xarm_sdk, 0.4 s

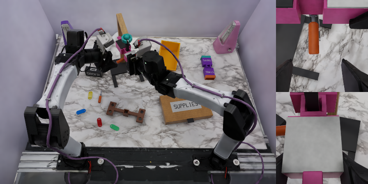R 384 72 243, 84 49 -25, 50 -87 -2, 50. L 384 163 243, 46 -78 -43, -86 -51 -1, 52. Camera -175 60 936, 50 -1 -87, 0 -100 1
right.set_servo_cartesian([384.4, 71.7, 242.8, -175.4, -75.7, 25.6])
right.set_gripper_position(504)
left.set_servo_cartesian([384.4, 163.0, 243.4, -178.8, -64.8, -60.5])
left.set_gripper_position(522)

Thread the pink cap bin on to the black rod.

right.set_servo_cartesian([382.1, 69.7, 233.7, -178.1, -73.7, 28.2])
right.set_gripper_position(805)
left.set_servo_cartesian([384.6, 163.5, 241.4, -179.6, -64.6, -59.8])
left.set_gripper_position(532)
